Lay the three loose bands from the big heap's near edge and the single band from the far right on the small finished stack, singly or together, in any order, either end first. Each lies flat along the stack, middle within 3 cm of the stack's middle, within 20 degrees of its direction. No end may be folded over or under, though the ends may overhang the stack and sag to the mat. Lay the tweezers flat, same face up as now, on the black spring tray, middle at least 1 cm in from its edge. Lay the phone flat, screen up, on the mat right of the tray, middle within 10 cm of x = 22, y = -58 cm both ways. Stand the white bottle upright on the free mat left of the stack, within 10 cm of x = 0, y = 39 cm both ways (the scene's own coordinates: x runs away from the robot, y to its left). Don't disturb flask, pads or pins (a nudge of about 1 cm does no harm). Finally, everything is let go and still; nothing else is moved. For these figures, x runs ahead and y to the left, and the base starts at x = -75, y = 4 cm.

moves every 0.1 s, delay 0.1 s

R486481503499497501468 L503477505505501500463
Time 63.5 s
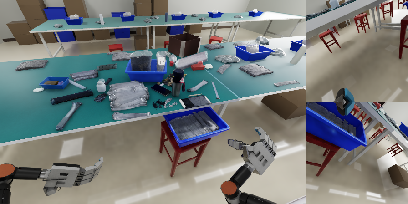C541 R625665363486572568401493487141e621634262 L390691337468541586595506532144e379640250 E500541

R472463507497495502467 L507455510510502501463
R468457508498494503474 L508449511512503501474
R467457508498494504470 L507449511512503501468
R467457508498494504469 L507449511512502501469
R467456508498493503472 L508449512512502501470
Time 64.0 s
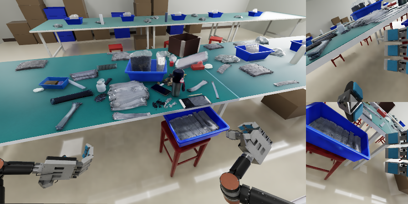C541 R610646366477575562403488479057e625633264 L394667342472524593596502529050e380640250 E500541

R481475505499496502500 L504471507507501501507
R496493502501499501506 L500493502
hold
hold
hold
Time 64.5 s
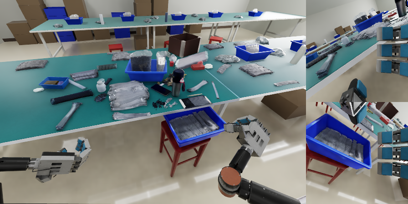C541 R604637368473575560404486474040e624632267 L395657344473515595596501528035e380640253 E500541

hold
L501499502e499499502
L502496510502501502500e496498506
L502491521505502505500e492496512
L503485530507502508500e489494518
L504480537508501511500e486492523
L504474543511502513500e483488527
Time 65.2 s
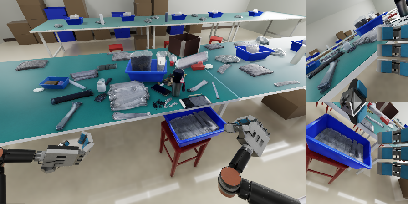C541 R603637368473575560404486474040e624632267 L396652355473505596596508526036e376638259 E500541

L504467547514502515500e480485530
L503462549515501517500e478481531
L503455549518502519500e475477533
L501449548520502521500e473473532
L500444545522501522500e472469530
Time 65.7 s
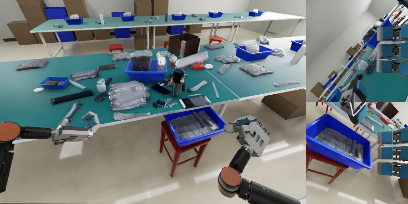C541 R604637368473575560404486474040e625632267 L397632381480470593591530530036e365628274 E500541

L500440540523501522500e471466527
L499438533524502523500e471463524
L498436527525502523500e471461520
L498437520525502522500e471459515
L499440513524503522500e473459511
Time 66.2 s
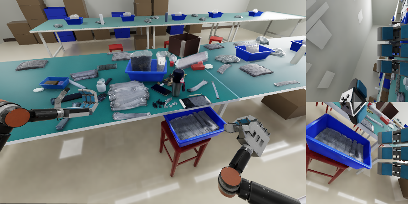C541 R604637368473575560404486474040e625632267 L397600399504428569574548546036e350609286 E500541

L499445506522504521500e475461506
L499451501520504519500e476463502
L499458497518503517500e479465500
L499466494515503515500e482469497
L499473493512504513500e485474495
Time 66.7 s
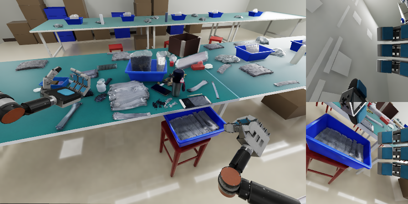C541 R604637368473575560404486474040e625632267 L396573400536415537560552561036e337590289 E500541

L498480494510503511500e488480495
L498486495507502508500e492486496
L500492497504501504500e495492498
L499498499e498497499
hold
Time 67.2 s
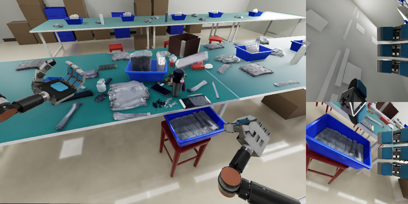C541 R604637368473575560404486474040e625632267 L396565398550417524555551566036e332581287 E500541

hold
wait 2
L501496499502501501500e500499500
L502484496507501504500e499501499
L504470492514502507500e499503498
L507461486521504510500e498504496
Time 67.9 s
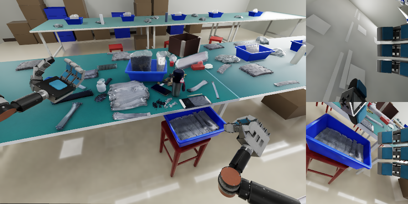C541 R604637368473575560404486474040e625632267 L397560397554417516553548569036e332582286 E500541

L510456478526505514500e497504495
L515456469529505519500e496505494
L520462462531505522500e496506494
L523472457532505525500e496505494
L526486455531504528500e496505493
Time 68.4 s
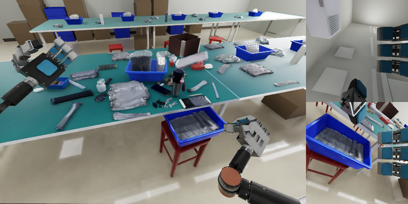C541 R604637368473575560404486474040e625632267 L406538380578445470549524584036e330584283 E500541

L527500457529504529500e496505493
L525513461526504529500e496504494
L520523468523502529500e496503494
L514528476519501526500e496502494
L510529483515501522500e497502495
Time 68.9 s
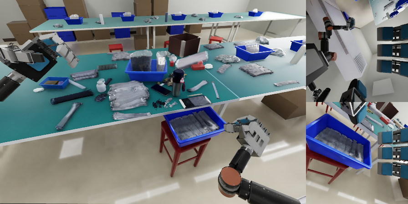C541 R604637368473575560404486474040e624632267 L419543360587514453546507588037e328586280 E500541

L506523489510501517500e498502497
L502514494506500510500e499501498
L500506498503500504500e499500499
hold
hold
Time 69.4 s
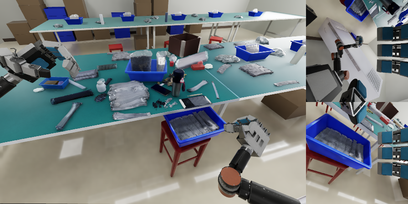C541 R604637368473575560404486474040e624632267 L421552356581538456546504589037e327587279 E500541

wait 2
L501501499e500500500
L503506497502501504500e501501501
L506514494505503508500e503502503
L507520492509504511500e504504504
L506525491510505513500e505506505
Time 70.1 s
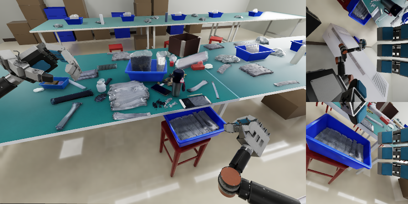C541 R603637368473575560404486474040e624632267 L423556354576548456548503588037e328587280 E500541

L505531490512506516500e507507506
L503536489514507518500e507507507
L500539489515508518500e508508507
L496542490516509518500e509508507
L492543491516509518500e509508507
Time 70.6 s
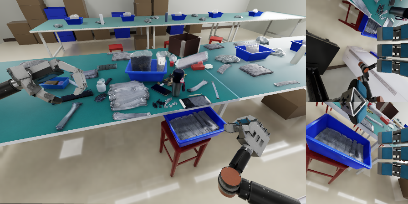C541 R603637368473575560404486474040e624632267 L424576348549580465559499581037e332591283 E500541

L489542491516510517500e509508507
L487541492516511516500e510508507
L485538494516511515500e510507507
L484534495514510513500e509507506
L484530495512510511500e508506505
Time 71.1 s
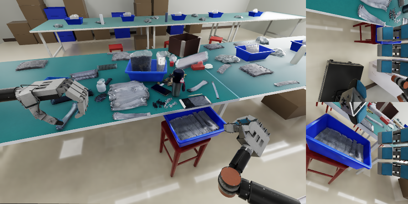C541 R603637368473575560404486474040e624632267 L417599343515598487575497566037e337595287 E500541

L485526495511509509500e507505505
L488519497508508507500e506504504
L491514498506506505500e505502504
L495507499504503503500e502501501
L498503499e501501500
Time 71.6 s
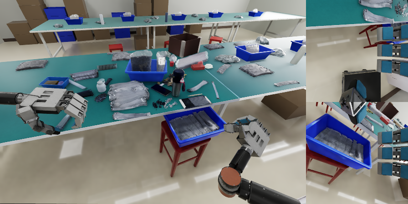C541 R603637368473575560404486474040e624632267 L410610342500600503584498555037e340597289 E500541

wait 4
B505501498
B509502495
B514503492
B518504491
B521505489
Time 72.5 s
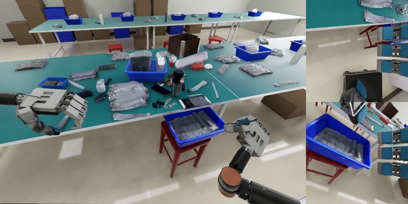C541 R604637368473575560404486474040e624632268 L410610342499600504584499554037e340598290 E500541

B521505488
B522505488
B522506488
B522506487
B521506487
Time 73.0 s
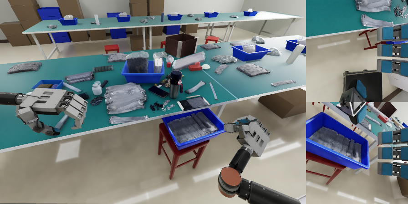C541 R603639364473575561404486475040e623634263 L409612339499600504584499554037e338599286 E500541

B521506487
B521506488
B521506488
B521506488
B521506488
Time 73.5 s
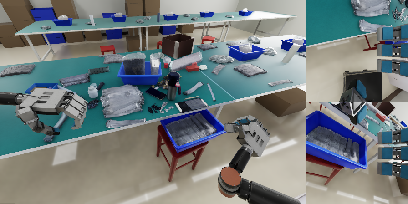C541 R601642366473575561404486475040e621636265 L408614341499600504585499553037e337602289 E500541

B521505488
B521505487
B522505487
B522506487
B522506487
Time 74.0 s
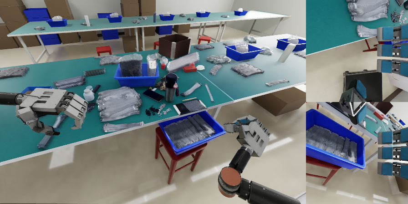C541 R605641363473575561404486475040e625636262 L411614338499600504584499553037e340601286 E500541

B521506488
B521506488
B521506488
B521506488
B521506488
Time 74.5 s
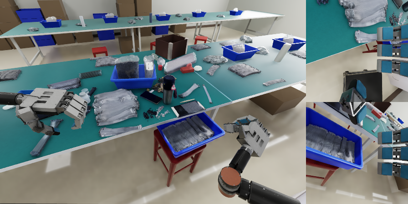C541 R606639362474575561404486475040e626633261 L413612338499600504585499553037e342599286 E500541

B521506487
B521506487
B521506487
B521506487
B521506488
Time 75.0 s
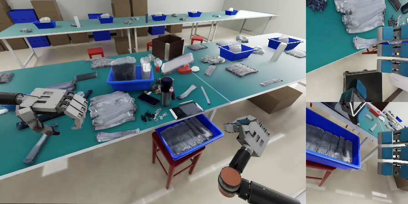C542 R608641358473575561404486475040e628635257 L415614333499600504585499553037e344601281 E500541

B521506488
B521506488
B521506488
B521506487
B521506487
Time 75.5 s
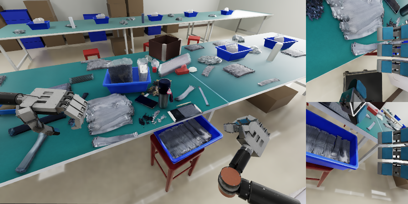C541 R603639363473575561404486475040e623633262 L410611338499600504585499553037e339599286 E500541

B521506488
B521506488
B521506488
B521506488
B521506487
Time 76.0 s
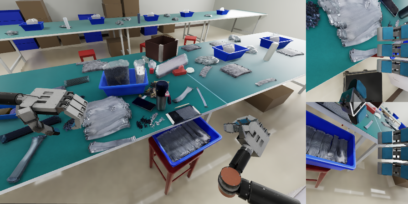C541 R599637360474575561404486476040e618631258 L405609337499600504585499553037e334597285 E500541

B521506487
B521506487
B521506488
B521506488
B521506488
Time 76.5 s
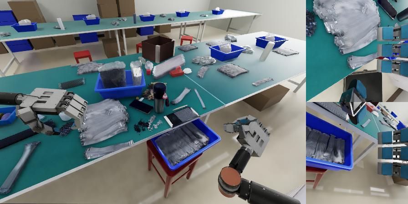C541 R610640363473575561404486475040e630634262 L416612338499600504584499554037e346600286 E500541

B521506488
B521506487
B521506487
B521506488
B521506488
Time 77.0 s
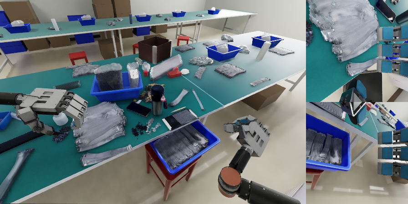C542 R605638358472575560405486473040e627632257 L412610330499600504584499555037e342598276 E500541

B521506488
B521506488
B521505487
B521505487
B521505487
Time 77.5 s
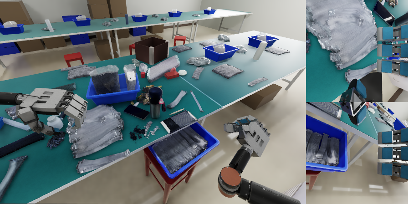C541 R603640364473575561404486475040e624634263 L410613339499600504584499554037e339600286 E500541

B522505488
B522505488
B522504488
B522504488
B522504488
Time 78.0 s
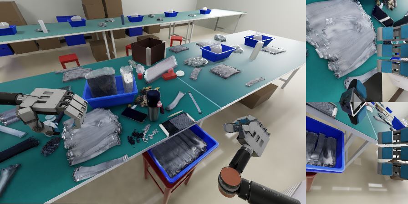C541 R603642364474575561404486476040e623636263 L410615341499600504585499553037e338602289 E500541

B521503487
B521503487
B521503487
B522503487
B522503488
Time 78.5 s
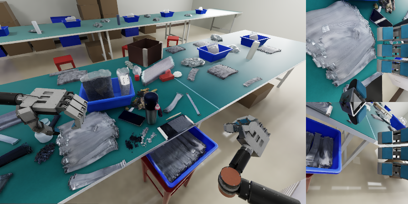C540 R603639362474575561404486476040e622633261 L409612340499600504585499552037e338599289 E500541

B522504488
B522504488
B517503491
B512501494
B507500496
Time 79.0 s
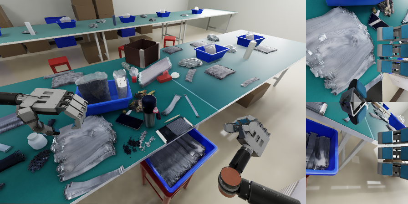C541 R602637360473575561404486475040e622632259 L408610336499600504585499553037e337597284 E500541

hold
hold
hold
hold
L505503502499501499500e504501502
L518513505498502497500e511504507
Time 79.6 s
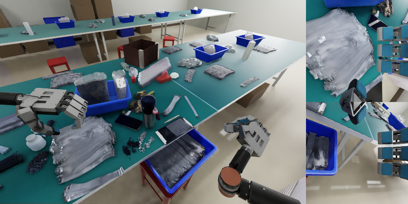C541 R605638360474575561404486476040e624632259 L411611337500600503585499553037e341598286 E500541

L535525508497502496500e520507510
L550537507495503497500e528508514
L558547501496506500500e534507517
L560553495497507503500e537505518
L556555490498507506500e536502516
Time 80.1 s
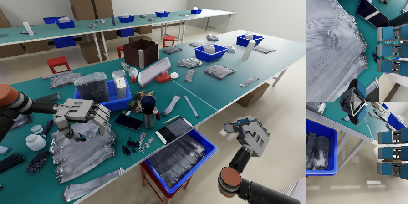C541 R605638360474575561404486476040e624632259 L434630339502600498588499547037e353601292 E500541

L545551486501508508500e532499514
L531541487502507507500e525498510
L517525492501504505500e516498506
L506509497e506499503
hold
